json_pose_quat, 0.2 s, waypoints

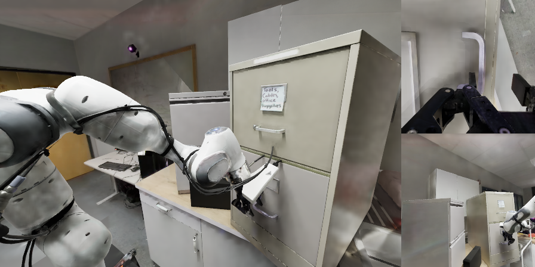R 425 -382 242, 33 -27 -91, -84 36 -41, 49. Camera -87 -498 652, 81 54 -23, 55 -84 -5
{"arm": {"position": [0.425, -0.382, 0.242], "rotation": [0.065, -0.527, 0.822, -0.207], "gripper": 0.049}}

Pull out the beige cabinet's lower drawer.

{"arm": {"position": [0.426, -0.393, 0.243], "rotation": [0.063, -0.524, 0.824, -0.205], "gripper": 0.050}}
